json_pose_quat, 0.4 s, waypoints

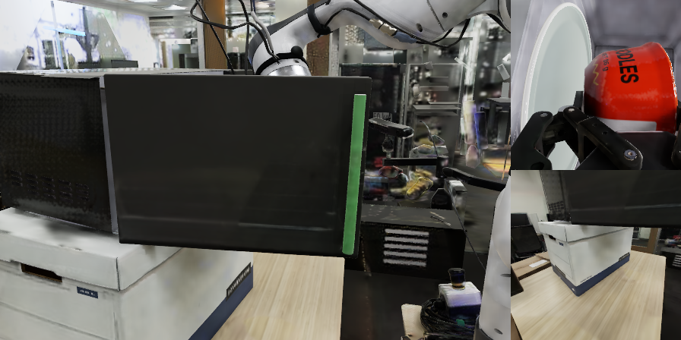R 662 -39 432, 91 36 -18, 17 8 98, 78. Camera 276 673 589, 23 -94 -26, -97 -24 0
{"arm": {"position": [0.662, -0.039, 0.432], "rotation": [0.361, 0.429, 0.638, 0.527], "gripper": 0.078}}

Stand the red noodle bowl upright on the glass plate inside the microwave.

{"arm": {"position": [0.684, -0.036, 0.425], "rotation": [0.350, 0.458, 0.649, 0.496], "gripper": 0.079}}
